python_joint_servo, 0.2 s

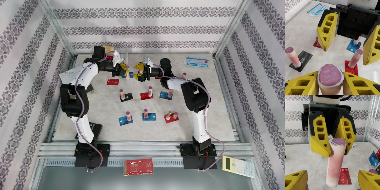R joints 25 123 77 47 -61 2, 422 52 201, 8 100 0, 100 -8 -1, 58. L joints -7 110 92 -37 59 46, 433 107 209, 18 -88 -44, -97 -25 9, 24. Camera -174 0 957, 50 1 -87, 0 -100 -2
right.servo_j([0.441, 2.155, 1.346, 0.815, -1.056, 0.029])
right.gripper.move(0.058)
left.servo_j([-0.127, 1.927, 1.610, -0.649, 1.031, 0.800])
left.gripper.move(0.024)

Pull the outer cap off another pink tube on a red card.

right.servo_j([0.443, 2.166, 1.359, 0.801, -1.042, 0.012])
left.servo_j([-0.122, 1.876, 1.599, -0.581, 1.083, 0.770])
left.gripper.move(0.000)
